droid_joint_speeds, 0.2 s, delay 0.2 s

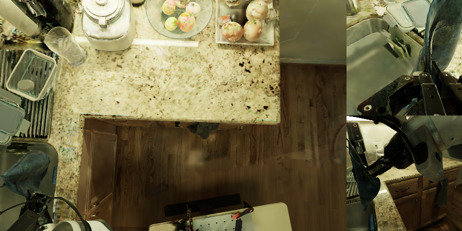R joints 18 25 47 -105 -101 148 -81, 415 660 195, 67 49 -55, 60 -80 1, 8. Camera 511 139 1044, 11 -3 -99, -16 -99 1

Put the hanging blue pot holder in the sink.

[0.15, 0.41, 0.01, 0.32, 0.19, 0.01, -0.50, 1.00]
